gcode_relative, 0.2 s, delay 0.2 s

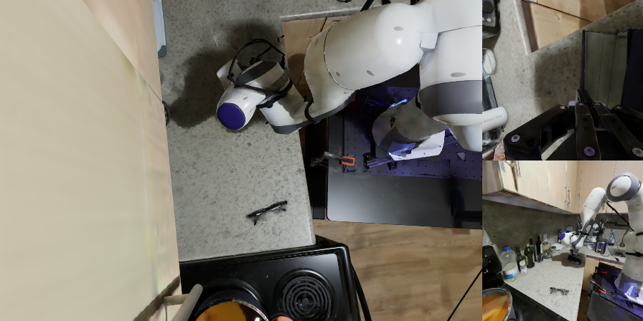R 447 -156 87, -19 -66 -73, 9 73 -68, 2. Camera 474 272 1036, 1 -15 -99, -100 -5 0

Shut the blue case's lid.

G91 G1 X1.7 Y11.2 Z-3.3 A-2.3 B0.3 C-0.1 S0.3
